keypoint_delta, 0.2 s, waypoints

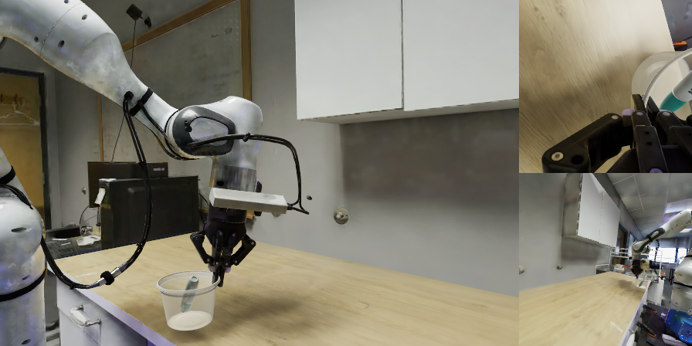R -85 230 670, -16 98 -7, -92 -18 -35, 6. Camera 327, 0 4 100, 100 2 0

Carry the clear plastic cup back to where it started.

R503527500493498497503499502
